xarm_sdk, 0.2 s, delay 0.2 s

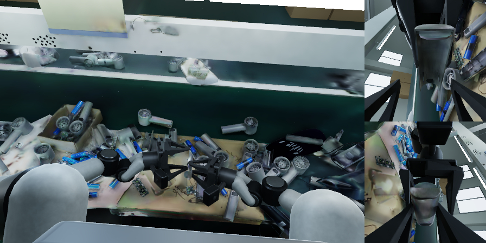R 358 -5 139, 30 94 -16, 37 4 93, 32. L 395 17 133, 25 -96 -11, -37 1 -93, 72. Camera -24 10 758, 68 3 -73, 8 -100 3
right.set_servo_cartesian([357.9, -4.7, 139.4, 99.5, -19.7, 159.0])
right.set_gripper_position(300)
left.set_servo_cartesian([394.8, 16.7, 132.8, -97.0, -20.3, -162.8])
left.set_gripper_position(684)

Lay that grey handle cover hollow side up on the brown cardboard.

right.set_servo_cartesian([358.8, -7.1, 143.8, 98.0, -20.4, 159.3])
right.set_gripper_position(0)
left.set_servo_cartesian([394.3, 5.6, 132.6, -95.8, -20.8, -163.3])
left.set_gripper_position(694)
